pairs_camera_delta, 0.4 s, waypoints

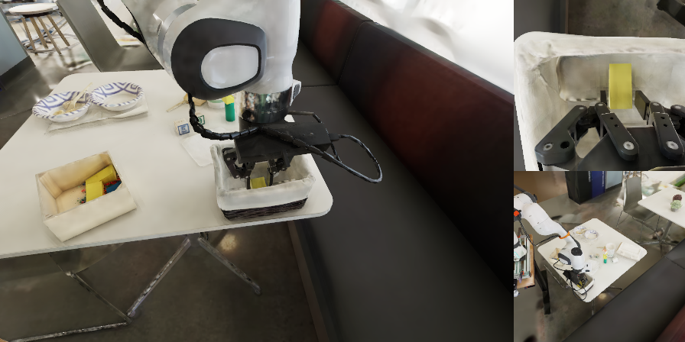R 4 23 521, -2 72 69, -97 15 -19, 43. Camera 408, 2 -72 -69

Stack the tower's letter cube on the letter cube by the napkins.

position x=-9 y=-54 z=-51 rotation rx=+0.0 ry=+0.0 rz=-0.1 grip=-1
